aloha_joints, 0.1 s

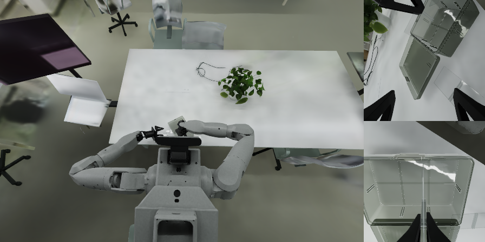R joints -59 -35 93 112 41 38 77, 396 2 99, 3 1 -100, -50 86 -1, 7. L joints 4 69 -46 -111 -17 -23 9, 402 177 105, 34 -84 -42, -63 13 -76, 66. Camera 1 -17 1339, 38 2 -92, 3 -100 -1
[0.064, 1.204, -0.807, -1.940, -0.304, -0.402, 0.165, 0.74, -1.038, -0.617, 1.631, 1.951, 0.723, 0.670, 1.336, 0.07]

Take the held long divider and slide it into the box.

[0.064, 1.204, -0.807, -1.940, -0.304, -0.402, 0.165, 0.75, -1.031, -0.618, 1.634, 1.953, 0.733, 0.668, 1.331, 0.00]
